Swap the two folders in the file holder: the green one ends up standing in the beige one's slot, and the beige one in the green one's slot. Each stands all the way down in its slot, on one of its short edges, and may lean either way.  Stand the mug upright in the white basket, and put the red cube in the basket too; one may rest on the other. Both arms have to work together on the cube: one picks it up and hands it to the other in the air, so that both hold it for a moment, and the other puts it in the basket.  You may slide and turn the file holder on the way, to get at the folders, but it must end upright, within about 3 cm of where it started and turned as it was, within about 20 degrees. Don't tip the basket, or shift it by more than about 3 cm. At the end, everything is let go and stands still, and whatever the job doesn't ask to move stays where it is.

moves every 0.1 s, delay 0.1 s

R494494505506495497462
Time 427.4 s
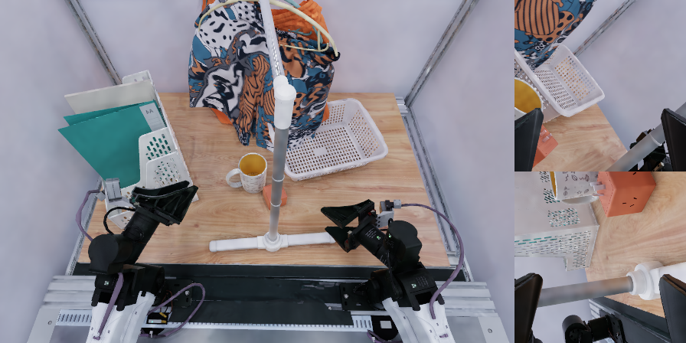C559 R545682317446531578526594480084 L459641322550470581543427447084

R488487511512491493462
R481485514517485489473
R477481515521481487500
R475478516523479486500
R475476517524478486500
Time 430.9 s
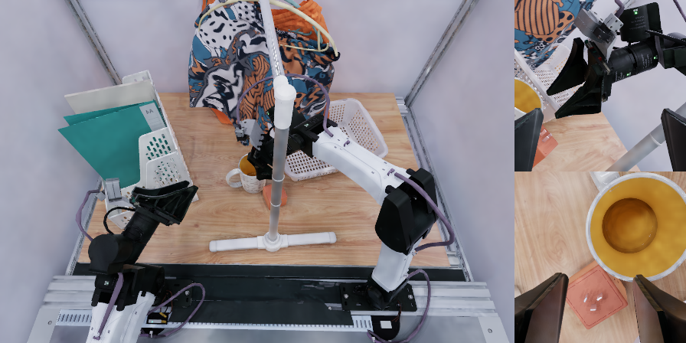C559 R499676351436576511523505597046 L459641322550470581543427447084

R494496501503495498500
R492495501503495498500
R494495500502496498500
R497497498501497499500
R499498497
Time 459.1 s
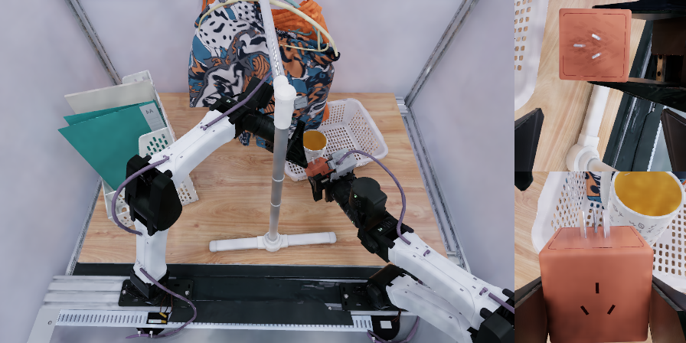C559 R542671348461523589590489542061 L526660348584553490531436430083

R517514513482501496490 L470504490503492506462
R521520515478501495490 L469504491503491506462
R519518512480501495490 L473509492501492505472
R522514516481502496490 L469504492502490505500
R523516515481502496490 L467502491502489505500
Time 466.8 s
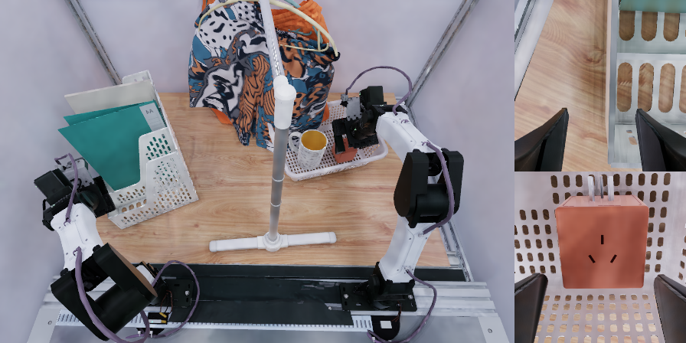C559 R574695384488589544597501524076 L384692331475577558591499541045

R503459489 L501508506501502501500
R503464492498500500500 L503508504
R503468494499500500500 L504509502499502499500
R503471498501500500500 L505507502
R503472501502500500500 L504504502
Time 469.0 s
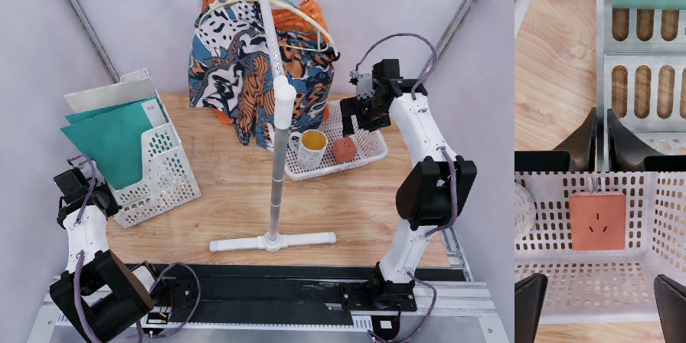C559 R575674385488588546597500524076 L390695332471578555589500546003

L521470509518462502498
L524472510519463501498
L524474511519463501498
L524475512520464501498
L524476513519464501498
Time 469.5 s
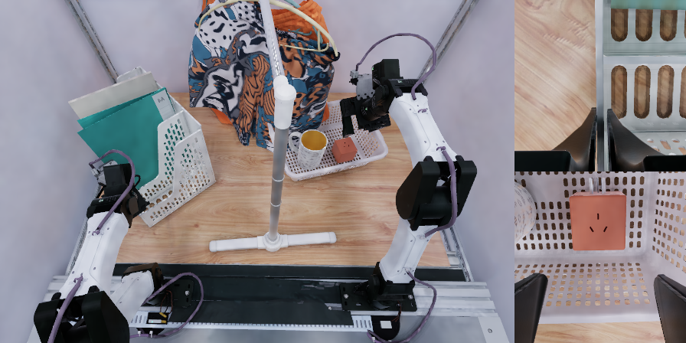C559 R575674385488588546597500524076 L408695331459578547576501565003

L524476514518465501498
L519474515517467501498
L521475514515466501498
L523477513514466501498
L521478513513468501498
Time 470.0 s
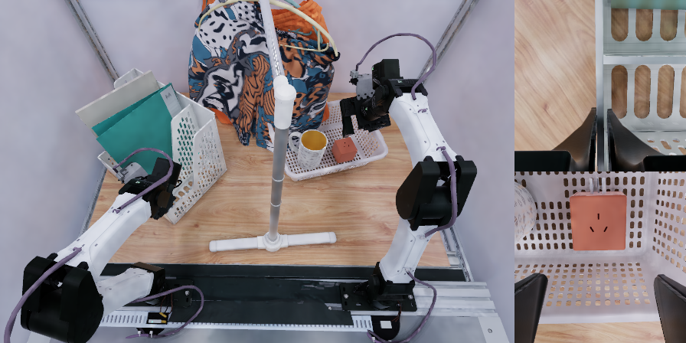C559 R575674385488588546597500524076 L424696332450578538560500580003

L522479515512469502498
L522479515510470503498
L523480516509471503498
L512480512509477504498
L506481510509481504498
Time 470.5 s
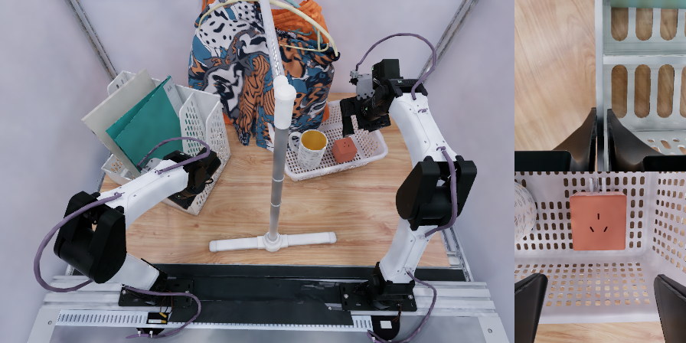C559 R575674385488588546597500524076 L439696337442578524538500592003

L504481510508484504498
L506481514508486503498
L504482513508489503498
L500482510508492503498
L499485507506495503498
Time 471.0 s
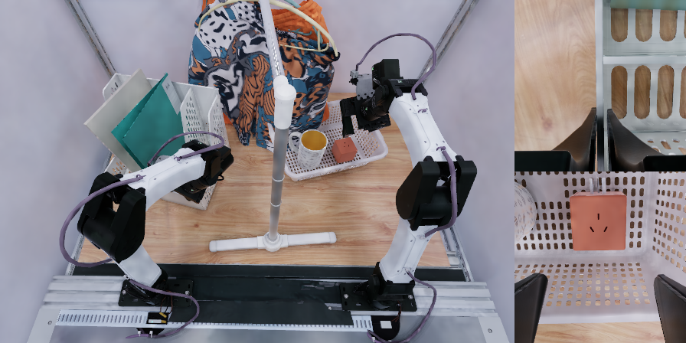C559 R575674385488588546597500524076 L444696340439577518527500596003

L499488505504497502498
L500490505503499502498
L500492504502500501498
L502495503500501501498
L502495503
L502496502
L502497501499502501498
L502497500
L502497500
L502497500
L502497500
L502497500
L502497500
L502497500
L502497501
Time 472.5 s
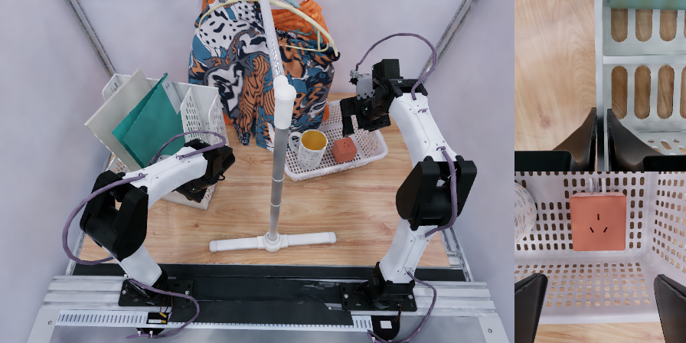C559 R575674385488588547597500524076 L444696340439577517527500596003

L501498501
L501498500
L500498500
L500498500
L500498500
L500498500
L500498500499501501534
L499498500499501501534
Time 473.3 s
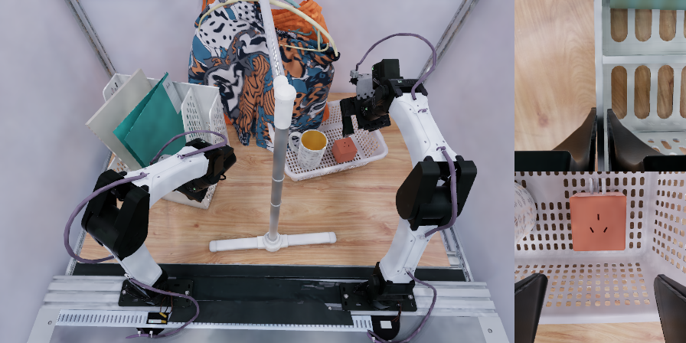C559 R575674385488588547597500524076 L445696341439577517527500596005

L498498499499500501528
L493501497
L492502496499497501500
L493502496
L494502496
L491490490496498503500
L488477483493498505500
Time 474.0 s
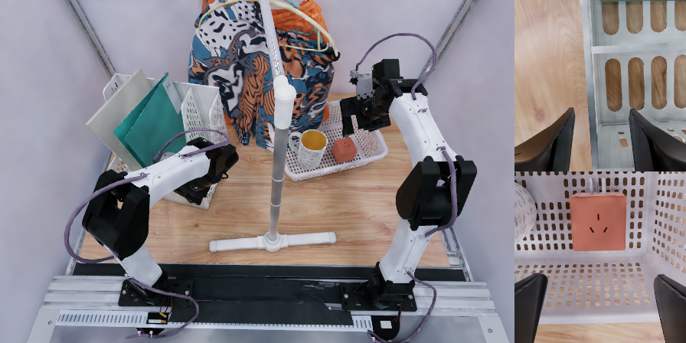C559 R575674385488588547597500524076 L446695341440577519530500595036

L490462489498502503500
L495450499506505500500
L493456505514511496500
L489465505518516495500
L487477504519519495514
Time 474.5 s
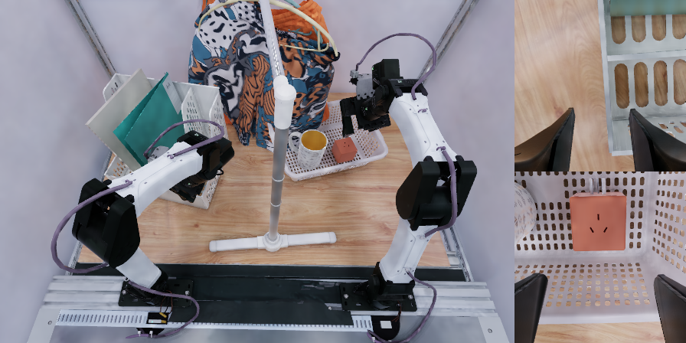C559 R575674385488588547597500524076 L444684339440576524534498594036

L486487505519520496514
L487490507520522495511
L488489508520524495500
L488486506521525495500
L491484506521526494500
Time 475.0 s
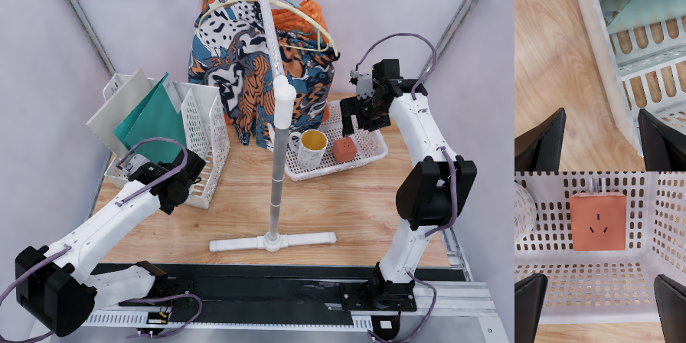C559 R575674385488588547597500524076 L435680335453572550553478582050

L494486507520528495500
L496486508520529496500
L496484512522530500500
L494481514524530502500
L491477518526529507500
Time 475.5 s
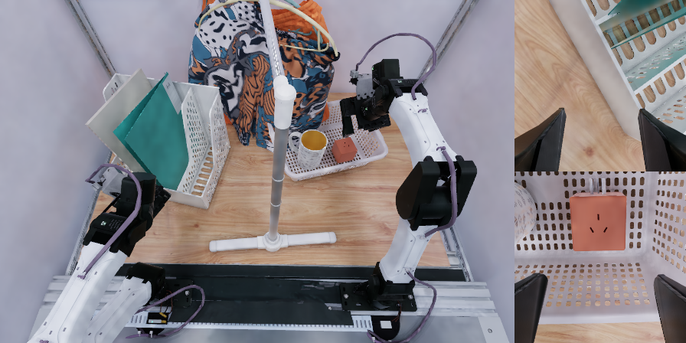C559 R575674385488588547597500524076 L425677332470561573567459562050

L490471522527528510500
L491468526527529514500
L492465528528529517500
L490461528529529521500
L490458528530530523500
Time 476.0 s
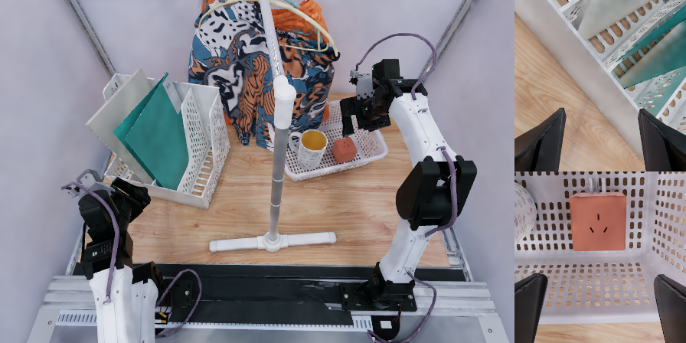C559 R575674385488588547597500524076 L413675334476543587578455543050

L489457527529531525500
L489460526527532525500
L492463525524533524500
L494464523523534523500
L497464521522535522500
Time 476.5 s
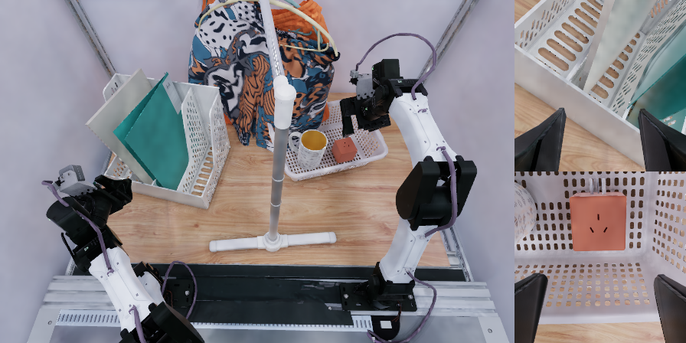C559 R575674385488588547597500524076 L402671341491523597590460518050

L499462519521535522500
L499458519521535523500
L498452518522533524500
L500454513520527523500
L501463509516522519500
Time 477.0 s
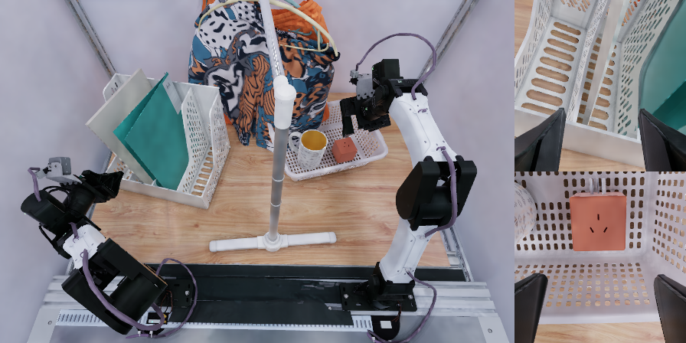C559 R575674385488588547597500524076 L396669348519510598593465486050

L503470506513519516500
L500474507511516514500
L498479506509514512500
L499480504508512510500
L499481504508511509500
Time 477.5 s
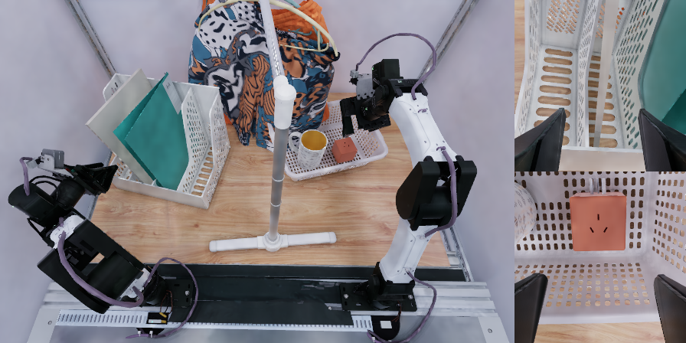C559 R575674385488588547597500524076 L394664352532504595592474470050

L498483504507510508500
L499485503506509507500
L500484501506508507500
L503484500505507507500
L504485499505506507500
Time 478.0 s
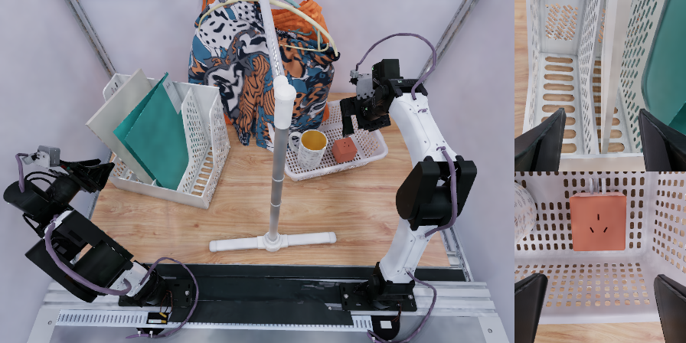C559 R575674385488588547597500524076 L392664353537502593591477465050

L504486499505505507500
L504487499504505506500
L503488499504505506500
L502491499503503504500
L501495499502502503500
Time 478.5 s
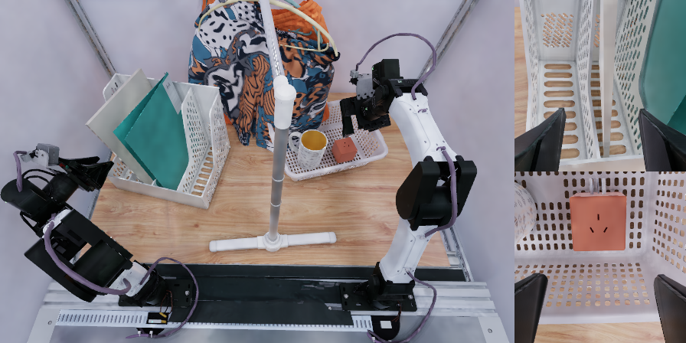C559 R575674385488588547597500524076 L393661353541501591590482460050

hold
hold
hold
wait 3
L505506514500497499500
L511510527500496498500
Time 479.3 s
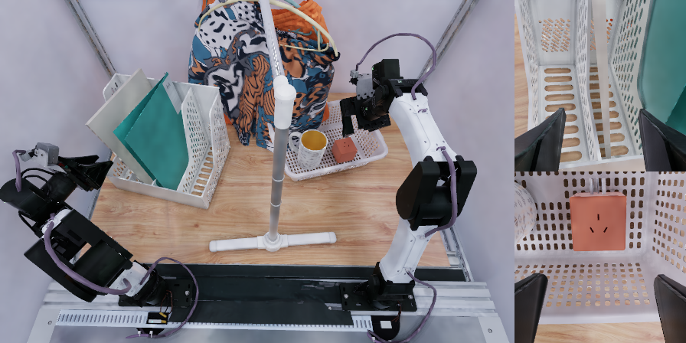C559 R575674385488588547597500524076 L393659353542500591590485458050

L511511525500496498500
L514511531499497498500
L512509534499496499500
L510507528500497500500
L511505529
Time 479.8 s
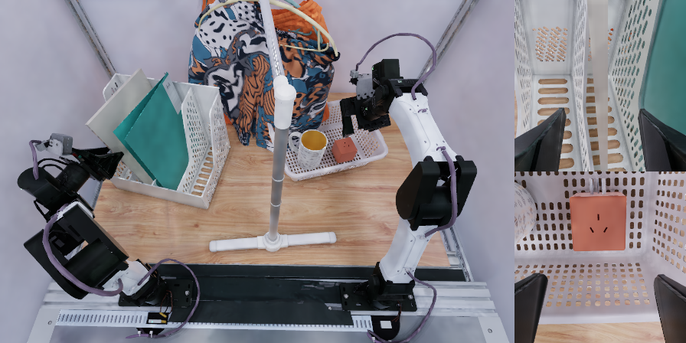C559 R575674385488588547597500524076 L399662363542500591589482459050

L508502527500498501500
L507499526
L509500524
L506502517501500502500
L504503512
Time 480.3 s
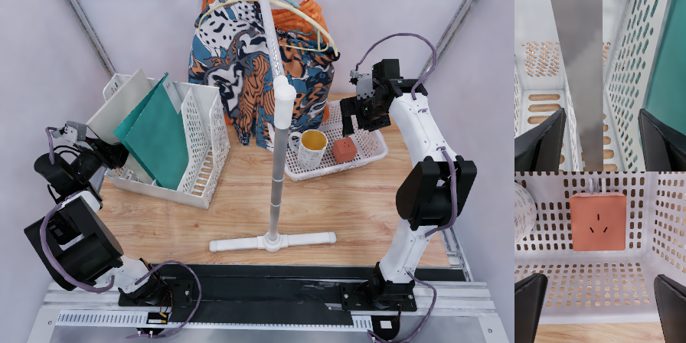C559 R575674385488588547597500524076 L403662371542500591589481459050

L503502509
L503499506
L502498505501500503500
L502498504501500503500
L502498504501500503500
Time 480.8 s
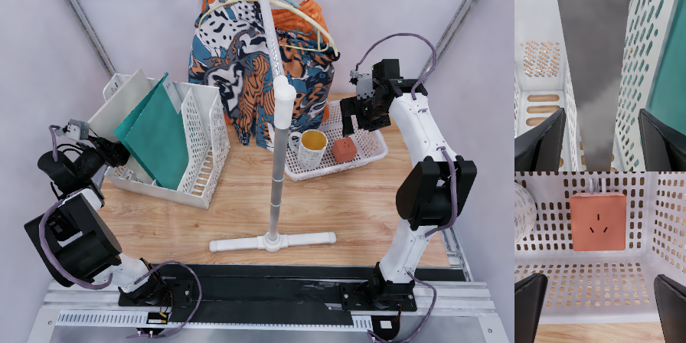C559 R575674385488588547597500524076 L403663373541500591589480459050

L502499504501500503500
L502499503501501502460
L501499502501500502460
L500500501501500501461
L501501500500500500487
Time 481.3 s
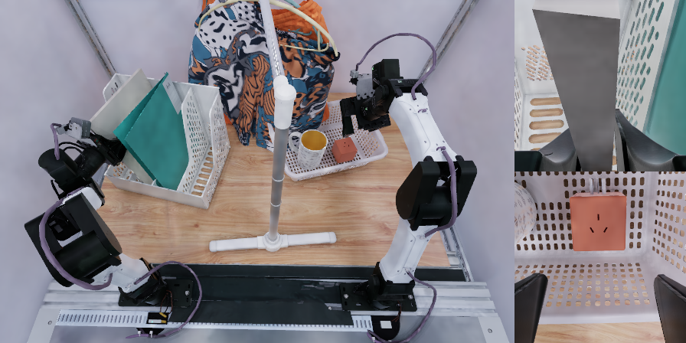C559 R575674385488588547597500524076 L404662373542500591590483459013

L501501500500500500488
L501501500500500500488
L500495498497501498490
L500489495494501495490
L498471491494502495490
L497453487494501494490
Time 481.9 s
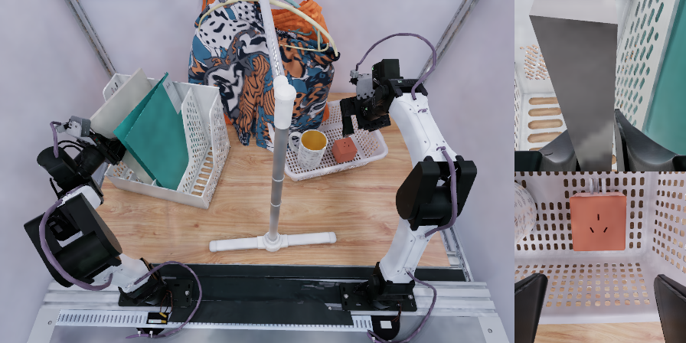C559 R575674385488588547597500524076 L404662374543502590589480459013

L494434486497500497490
L490422485
L492423482500498500490
L495429480499497500490
L502434477498496500490
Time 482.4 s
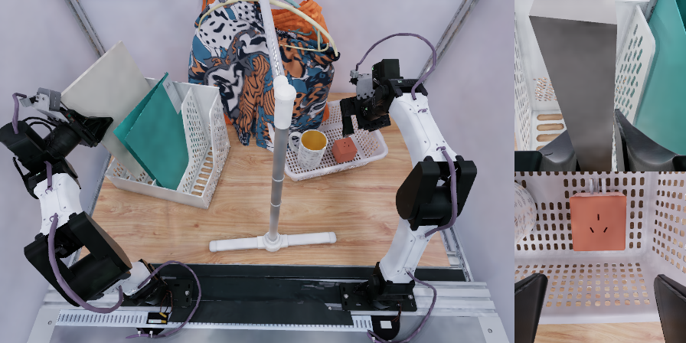C559 R575674385488588547597500524076 L400637372540503592590480461013

L506434475498496502490
L508432473499495503490
L508431472500493504490
L507433472500492504490
L507435473499492503490
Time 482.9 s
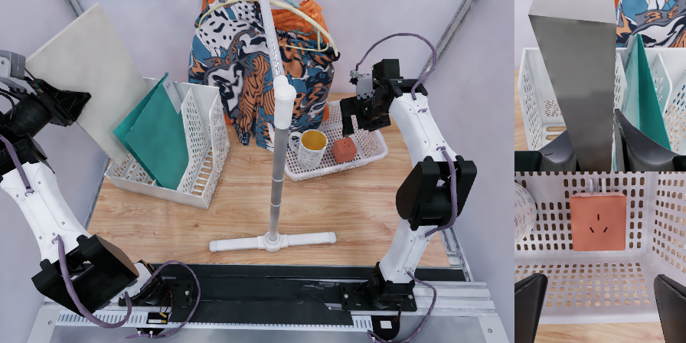C559 R575674385488588547597500524076 L402609365535503594593485466013

L506438475499493503490
L504444478499493503490
L500456484499494501490
L498464488498494500490
L496471491499495501490
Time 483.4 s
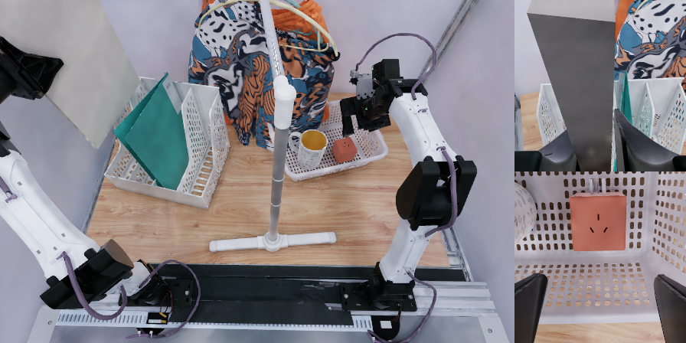C559 R575674385488588547597500524076 L406582357529501596596496471013

L496472492501495502490
L496485494501496501490
L496494495
L495500497
L495500498
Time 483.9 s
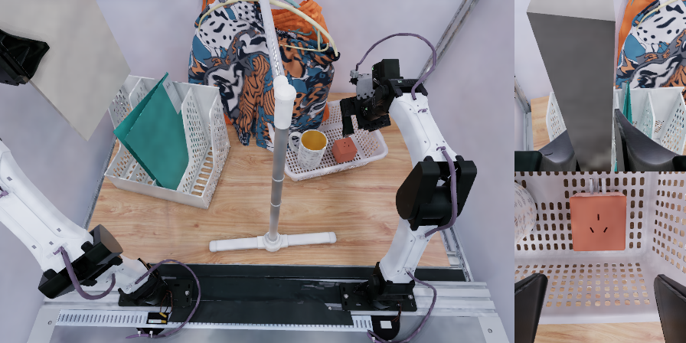C559 R575674385488588547597500524076 L406573355526501596596498474013

L495498498
L496497498
L496498499
L499497499
L500498499
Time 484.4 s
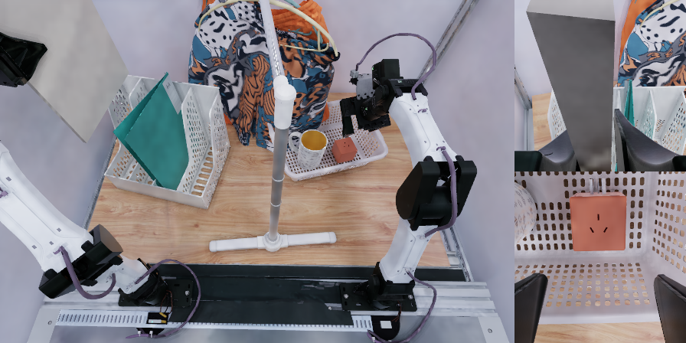C559 R575674385488588547597500524076 L405574355525502597597498475013

L500498500
L500498500
hold
hold
hold
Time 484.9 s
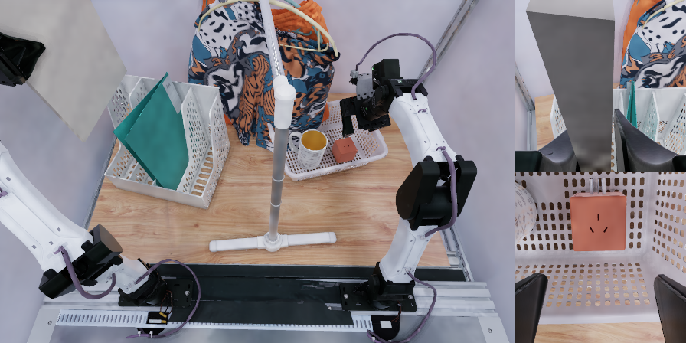C559 R575674385488588547597500524076 L404573355524501597597499476013

hold
L502499499
L502499498
L507500500499497500490
L512501502499494500490
L526502502499494500490
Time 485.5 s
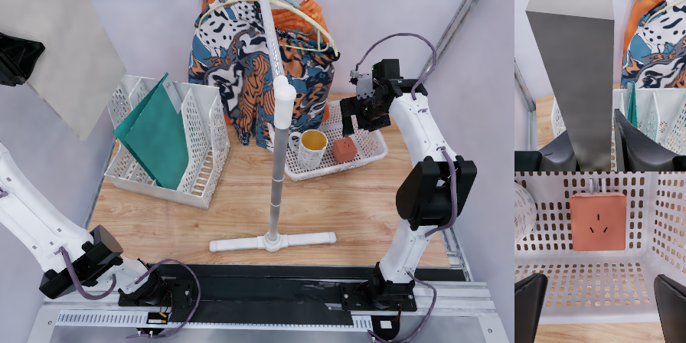C559 R575674385488588547597500524076 L404573355523501597597499477013

L538503502499495500490
L539504500498496501490
L537503501501497502490
L533504504503497503490
L532505508505498503490
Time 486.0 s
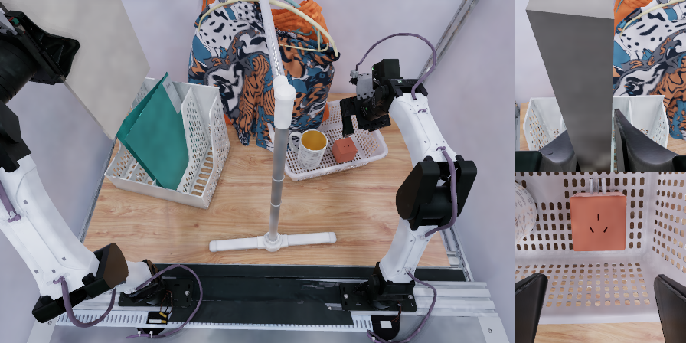C559 R575674385488588547597500524076 L422573354524500597597499476013

L522514509507499504490
L511521508509498505490
L502526507509498505490
L500523507510498505490
L502519508511500505490
